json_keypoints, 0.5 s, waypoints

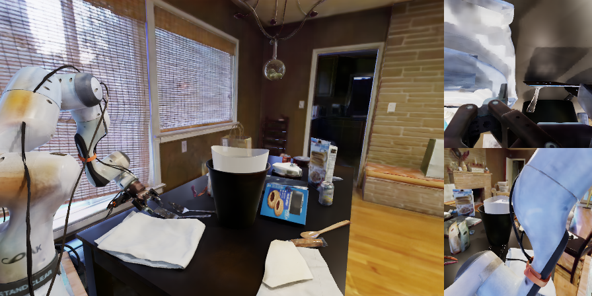R 468 272 36, 36 -69 -62, 88 48 -1, 79. Camera -2 -594 538, 71 68 -21, 69 -72 1
{"arm": {"points": [424.5, 355.1, 110.2, 424.9, 248.5, 36.3, 511.6, 295.4, 34.8]}}

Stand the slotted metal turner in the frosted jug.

{"arm": {"points": [429.7, 359.6, 97.3, 432.2, 250.3, 27.7, 518.5, 296.2, 27.4]}}
